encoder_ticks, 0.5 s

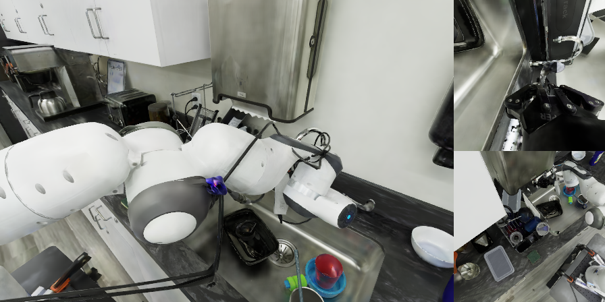R joints -41 73 12 -58 69 111 -28, 767 -245 210, 63 72 -30, 31 13 94, 15. Camera 67 -451 742, 72 46 -51, 52 -85 -3
1579,2880,2189,1385,2837,3315,1724,15

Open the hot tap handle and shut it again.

1574,2769,2225,1183,2973,3493,1623,0
